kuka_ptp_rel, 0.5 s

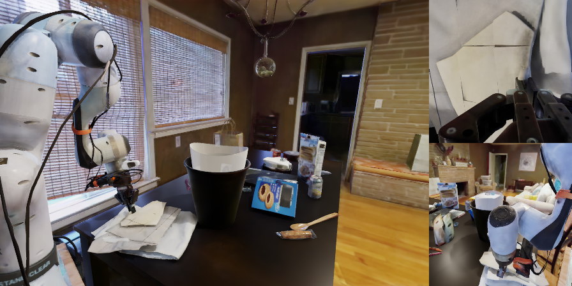R joints -4 14 41 -147 -48 140 61, 341 210 69, 10 -33 -94, -28 90 -34, 9. Camera -2 -594 538, 71 68 -21, 69 -72 1

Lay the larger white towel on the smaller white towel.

PTP_REL {A1 0.08, A2 0.00, A3 -0.07, A4 0.05, A5 0.01, A6 0.01, A7 -0.02}
GRIP(0.0)
